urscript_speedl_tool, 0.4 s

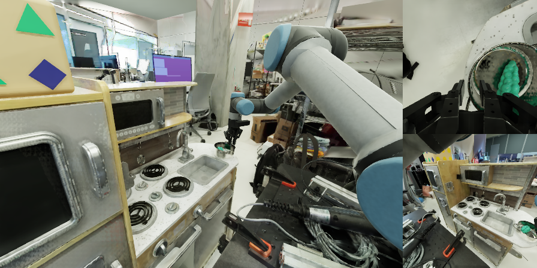R 208 409 930, 0 100 0, -87 0 -50, 24. Camera 484, 1 36 93, 100 -4 0

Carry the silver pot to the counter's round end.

speedl(in_tool([0.063, -0.022, -0.164, 0.00, 0.01, 0.00]), a=5)
rq_move(58)
